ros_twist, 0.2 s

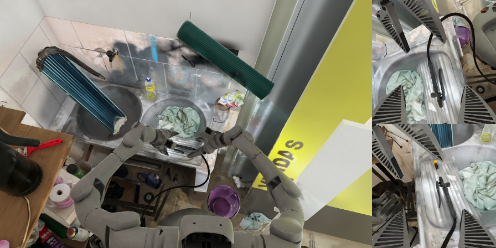R 536 39 121, 11 62 -78, 92 -36 -16, 109. L 543 156 147, 26 -33 -91, -84 39 -38, 119. Camera -48 48 1485, 47 3 -88, 6 -100 0

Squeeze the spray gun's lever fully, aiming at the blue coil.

right_twist: {linear: {x: -0.001, y: -0.022, z: 0.032}, angular: {x: 0.01, y: 0.01, z: -0.01}}
right_gripper: {position: 0.120}
left_twist: {linear: {x: 0.000, y: 0.000, z: 0.000}, angular: {x: 0.00, y: 0.00, z: 0.00}}
left_gripper: {position: 0.120}
